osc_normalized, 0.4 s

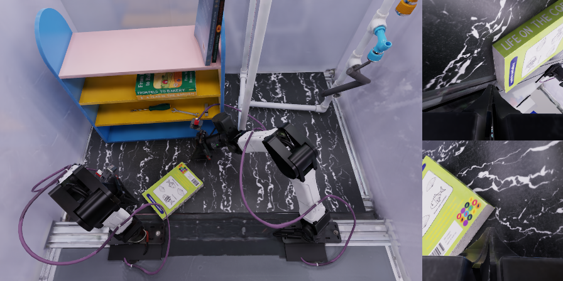R 285 113 43, -9 92 -39, 88 -11 -46, 0. L 109 317 42, 19 -59 -79, 48 -64 60, 0. Camera -181 18 963, 51 2 -86, 0 -100 -3

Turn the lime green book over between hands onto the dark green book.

[-0.010, 0.026, -0.037, -0.002, -0.003, 0.015, 1.00, 0.008, -0.008, -0.043, -0.001, 0.000, 0.004, 1.00]
